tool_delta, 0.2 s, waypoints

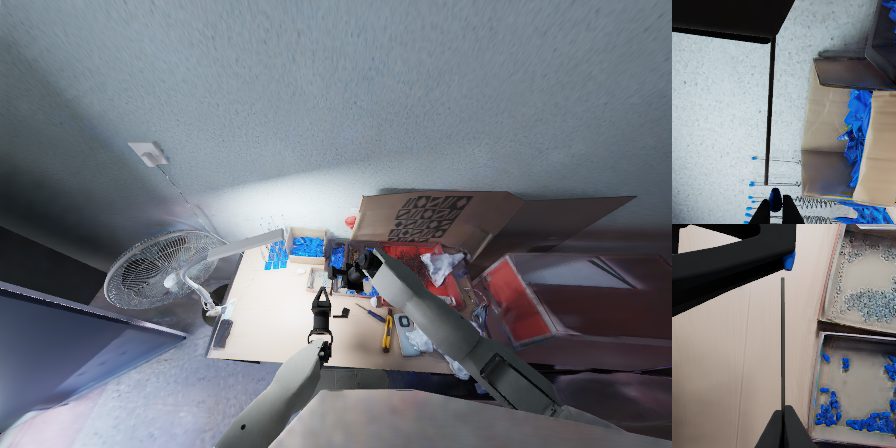R 31 783 279, -42 90 -8, -4 7 100, 1. L -52 795 268, 0 4 100, 3 100 -4, 6. Base. Camera 984, 0 80 60, 100 0 0

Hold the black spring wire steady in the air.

R499501500500500500499 L501499500501500500494 B500500500
